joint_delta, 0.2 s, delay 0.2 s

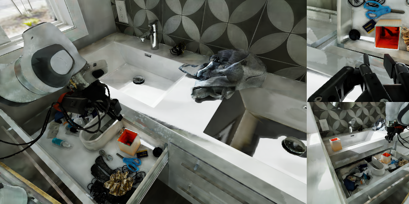R joints -22 -8 -2 -159 -53 160 27, 383 -178 -6, 13 -36 -92, 6 93 -35, 26. Camera 111 -489 444, 62 35 -71, 44 -89 -5

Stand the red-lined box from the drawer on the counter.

R458663502568078610884501
